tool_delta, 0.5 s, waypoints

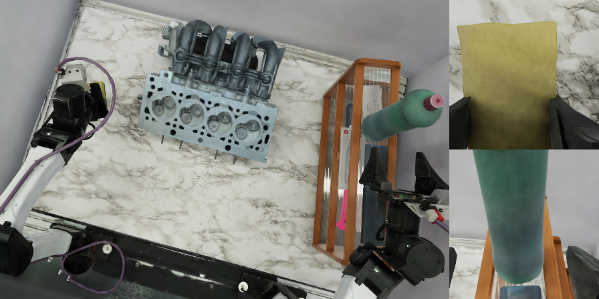R 350 662 78, 10 -13 99, 99 2 -10, 87. L -388 935 271, -12 67 73, 99 2 14, 57. Camera 1072, 0 99 14, 100 0 0

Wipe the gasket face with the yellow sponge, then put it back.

R500500500500500500501 L514566441487508518495
